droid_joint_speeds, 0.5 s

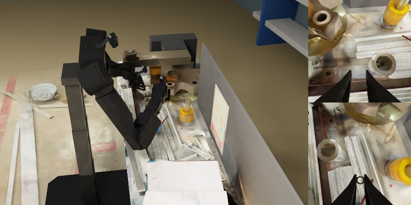R joints -29 8 51 -98 -36 19 74, 348 105 162, 14 58 -80, 97 -24 0, 13. L joints -12 -52 -39 137 28 53 -48, 263 251 158, 66 -5 -75, -8 -100 0, 24. Camera 68 -1545 1286, 12 82 -56, 99 -14 0

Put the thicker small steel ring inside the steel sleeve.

[0.11, -0.13, 0.19, -0.07, 0.21, -0.24, -0.08, 1.00, -0.18, -0.11, 0.25, -0.03, 0.28, -0.14, 0.23, 0.75]
